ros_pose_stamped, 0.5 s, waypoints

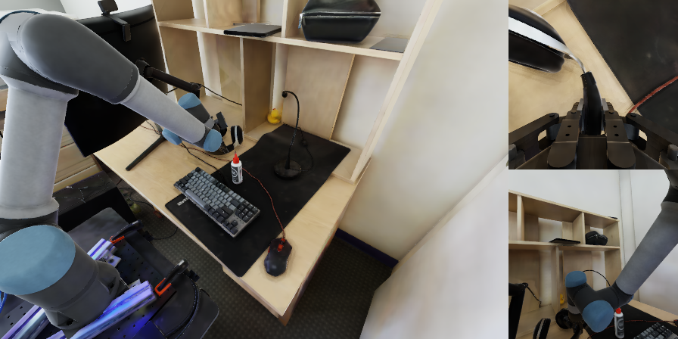R 673 129 42, 38 -19 -90, -58 -81 -8, 16. Camera 98 -462 620, 61 44 -66, 59 -81 0
pose: {position: {x: 0.6731, y: 0.1289, z: 0.0424}, orientation: {x: 0.926, y: -0.309, z: 0.216, w: 0.028}}
gripper: {position: 0.0164}

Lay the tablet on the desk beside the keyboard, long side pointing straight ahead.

pose: {position: {x: 0.6722, y: 0.1271, z: 0.0322}, orientation: {x: 0.927, y: -0.309, z: 0.211, w: 0.030}}
gripper: {position: 0.0445}
